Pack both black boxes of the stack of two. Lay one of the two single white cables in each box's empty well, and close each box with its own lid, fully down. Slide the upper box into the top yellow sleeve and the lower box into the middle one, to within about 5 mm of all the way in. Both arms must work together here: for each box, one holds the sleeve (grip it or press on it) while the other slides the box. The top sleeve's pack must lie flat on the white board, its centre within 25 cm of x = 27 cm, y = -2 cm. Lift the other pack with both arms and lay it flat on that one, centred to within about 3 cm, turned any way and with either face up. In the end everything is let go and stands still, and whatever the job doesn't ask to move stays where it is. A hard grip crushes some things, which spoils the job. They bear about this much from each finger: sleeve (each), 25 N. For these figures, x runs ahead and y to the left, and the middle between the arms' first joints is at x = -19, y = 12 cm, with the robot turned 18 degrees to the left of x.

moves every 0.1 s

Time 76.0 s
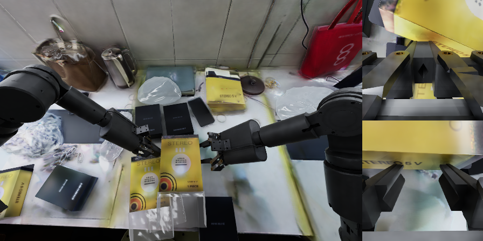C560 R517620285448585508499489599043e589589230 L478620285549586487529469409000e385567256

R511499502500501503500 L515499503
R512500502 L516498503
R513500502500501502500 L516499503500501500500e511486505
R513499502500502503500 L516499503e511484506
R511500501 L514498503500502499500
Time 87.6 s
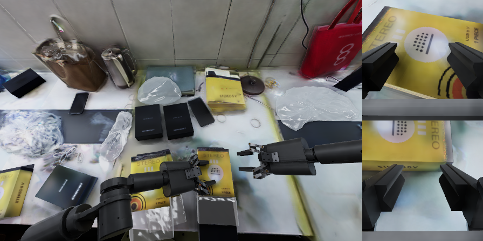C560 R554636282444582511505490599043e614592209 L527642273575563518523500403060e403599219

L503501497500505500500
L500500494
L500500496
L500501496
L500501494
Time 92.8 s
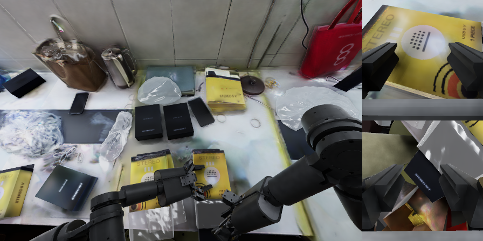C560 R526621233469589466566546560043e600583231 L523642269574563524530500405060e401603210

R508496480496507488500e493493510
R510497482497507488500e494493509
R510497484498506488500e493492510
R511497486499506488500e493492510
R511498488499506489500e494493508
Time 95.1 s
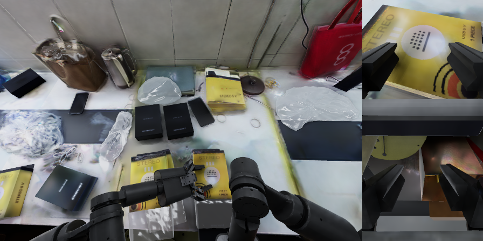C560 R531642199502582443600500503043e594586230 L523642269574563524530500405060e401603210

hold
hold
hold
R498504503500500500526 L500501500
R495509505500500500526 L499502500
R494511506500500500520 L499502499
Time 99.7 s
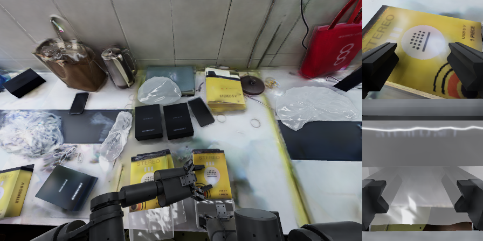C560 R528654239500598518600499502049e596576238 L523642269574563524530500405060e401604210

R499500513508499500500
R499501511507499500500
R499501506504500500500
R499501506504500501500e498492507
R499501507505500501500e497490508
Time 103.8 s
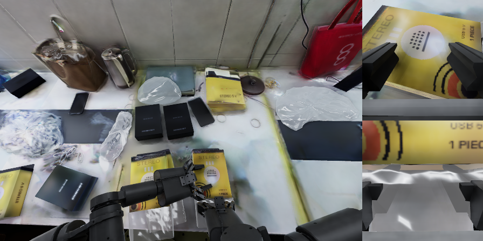C560 R527654250499593536600500503049e591561249 L522642269574563524531500405059e401604210

R501499489491499500500 L498490498500500500491
R501499487490499499500 L497488499500500501493
R501499489492500499500e502489504 L498489499
R500494493493500500500e502485506 L500488500
R500489497493500500500 L500487500
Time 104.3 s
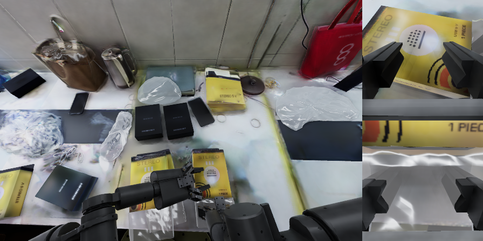C560 R528653246499598522600500504049e593556250 L520638267573565523530500405049e401604210

R501488499492500499500 L500485501
R501489498492500499500 L501485501
R500493499496501500500 L501490501
R500493499496500500508 L501496500
R500492498494500500508e502486504
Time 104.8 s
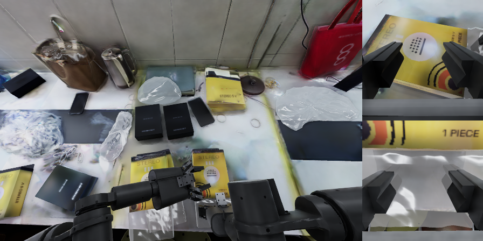C560 R528648245500599510600500504052e595552251 L520634267573565523530500405049e402603212

R500491500495501500506e501485504
R501492500496500499500 Le496500504
R500493499496500499500 Le496500504
R500493499496500500500
R500495499497500500500
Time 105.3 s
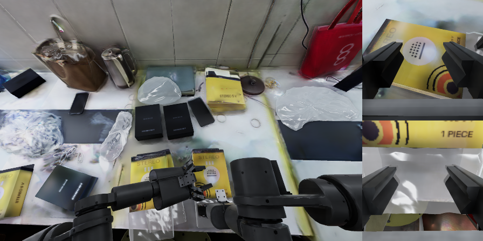C560 R528644244500600503600500504055e596547252 L521632267573564523530500405049e402603212

R500496499497500500505
R500496499497500500505
R500496499497500500500
R501496499e500492502
R501496500498500500500e499491502
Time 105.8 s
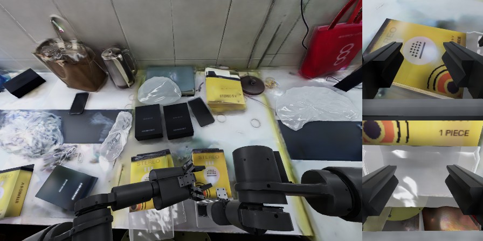C560 R528642244500600498600500505058e596545252 L521633268573564523530500405049e402603212

R500496500498500500500
R500497500498500500500
R500498500
R500498500498500500500
R500498499
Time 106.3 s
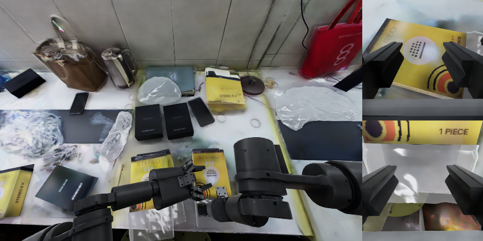C560 R528641243500600494600500505058e597544253 L521633268573564523530500405049e402603213

R500497499498500499500
R500497500
R500498500
R500498500499500500500
R500497500498500500500
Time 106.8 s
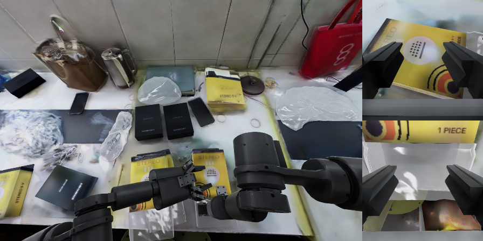C560 R528639243501600492600499505058e596543253 L521633268573564523530500405049e402603213

R500497499
R500498499498500500500
hold
hold
hold
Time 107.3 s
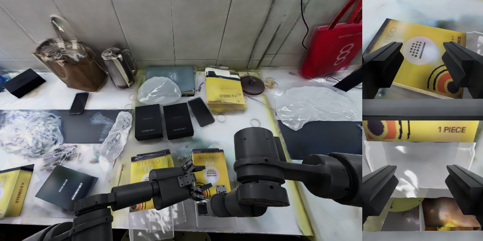C560 R528639243501599490600500505058e596543253 L521633268573564523530500405049e401602214

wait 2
L493494516499498501500e497495513
L480482545498493503500e492484537
L477477551499492503500e491480541
L488486527501496501500e495489521
L498497506
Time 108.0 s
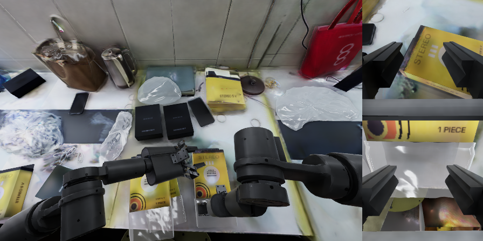C560 R528639243501599490600500505058e596543253 L515625283569566529538500407049e399596225

hold
hold
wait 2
L499503505500500501500e500497504
L496511518499498503500e498491514
L491518536498495504500e496483525
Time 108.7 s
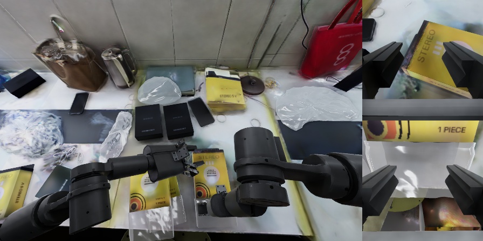C560 R528639243501599490600500505058e596543253 L514630288567569529540500408049e399594229

L483522554498493505500e493476533
L475520566498491505500e492470537
L468514573499488504500e492467536
L464507571499487503500e492468531
L467500559500489501500e493473524
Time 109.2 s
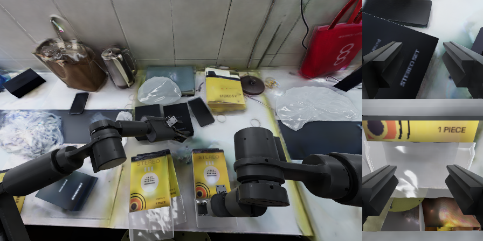C560 R528639243501599490600500505058e596543253 L500638321555574538557500418049e396580245

L478497537500493500500e495483514
L490499515e499493505
L499499503
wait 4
Re501500500
R499500500500499501500e501501500
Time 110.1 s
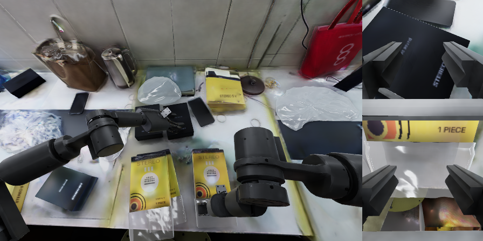C560 R528639243501599490600500505058e596543253 L495638329553575541561500421049e394576248

R497500500499497502500e501502499
R495500500499496502500e501504499
R493499500499495503500e501505498
R493499500498493504500e503506498
R492499500498492505500e504507497
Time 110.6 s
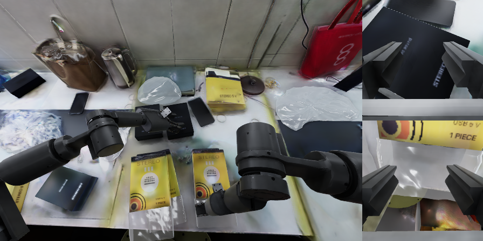C560 R525638244497599488599505515058e597545252 L495638329553575541561500421049e394576248

R491499500498492505500e504509497
R491499501498491506500e504510496
R489499501498489507500e505510496
R489499502498489507500e504510496
R489498502498488508500e505511495
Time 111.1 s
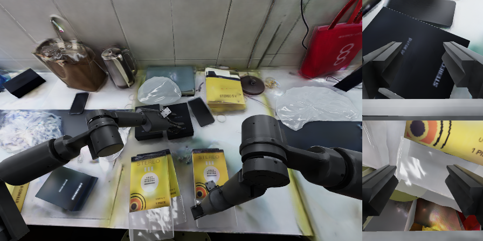C560 R520637244488598483592518535058e599550250 L495638329553575541561500421049e394576248

R490498503499488509500e506512494
R490498504499488509500e506512494
R490498505500487510500e505512494
R490498506500487510500e506513493
R492499507501487510500e505513493
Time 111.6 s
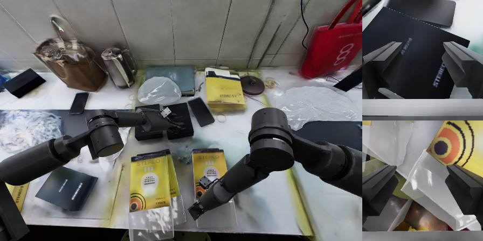C560 R514636247476594478576533556058e602557247 L495638329553575541561500421049e394576248

R492498508501487511500e506513492
R493498509502487511500e506513492
R495499510503487511500e506512491
R496499510504487511500e507512491
R497499511504487511500e507512491
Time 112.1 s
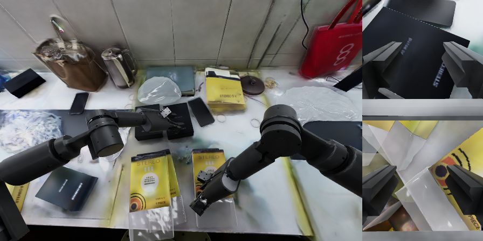C560 R511635252463590475550542576058e605563242 L495638329553575541561500421049e394576248

R499499512505487511500e506512490
R500499512506488511500e507511490
R501500512506489511500e507511490
R503501513506489510500e507510490
R504501513507489510500e506510490
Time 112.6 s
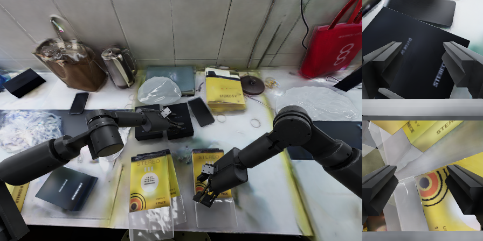C560 R512635259452584475522539589058e608569237 L495638329553575541561500421049e394576248

R505501513508490510500e507509490
R506502513508491509500e507509490
R507502513508491508500e506508491
R508502512508491508500e505507491
R508503512508492507500e506507491
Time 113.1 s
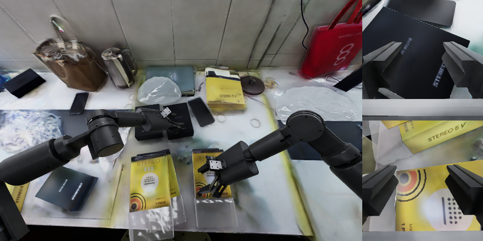C560 R515636265443579478499526597058e611573232 L495638329553575541561500421049e394576248

R509503512508493507500e506507491
R509502511508493506500e506506491
R509503510508494505500e505505492
R509503509508495505500e505505492
R509503508507495504500e505504493
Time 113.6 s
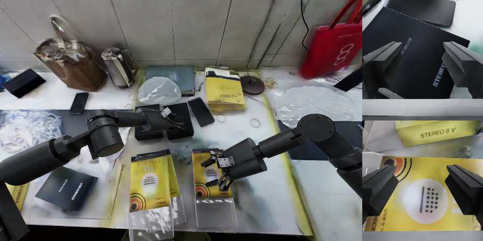C560 R520637270437576483485510598058e614576228 L495638329553575541561500421049e394576248

R508502507506496504500e503503495
R507502506505496503500e503503495
R506502505504497502500e502502497
R505501505503498502500e502502497
R504501503503498501500e502502497
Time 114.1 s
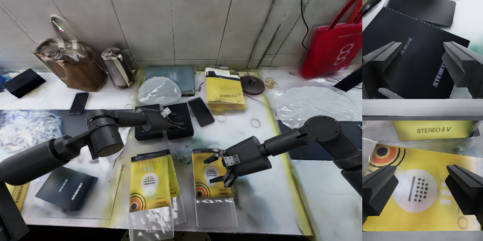C560 R523638273435574485479501598058e615577226 L495638329553575541561500421049e394576248

R502501502e501501498
Re501500499
hold
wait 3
R501503500 L501502499
R501505499 L501505499
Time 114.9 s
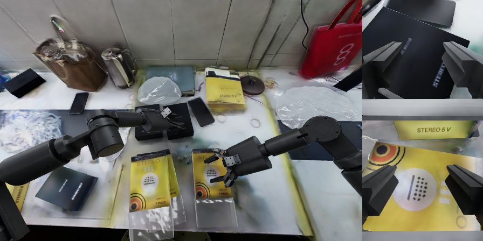C560 R523638273435574485478500598058e615577226 L495638329553574541561500421049e395576248

R501506499500501501500 L502505499
R501505500 L502505499
R502505500 L502504499e506505494
R501504500 L501504499e505506494
R501504499 L501504498
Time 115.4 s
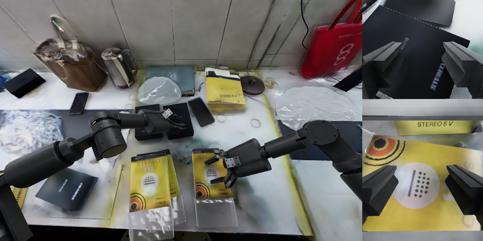C560 R524641273434574486479500598058e615578225 L496640328553574541561500421049e396578247

R501504500500501500500 L501504499
R500502500 L500503499
L500502499
L499502499
L499502499
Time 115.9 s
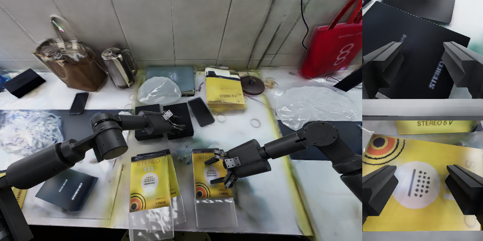C560 R524642273434574486479500598058e615579224 L496642328553574540561500421049e397578246

L499503499
L499502499
L499501499
L499502499
L498502500
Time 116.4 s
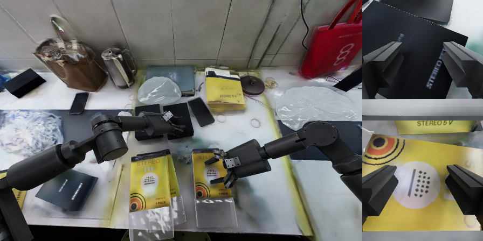C560 R524642273434574486479500598058e615579224 L496642327554574540561500420049e396579246

L498502499
L499502499
L499503499
hold
hold
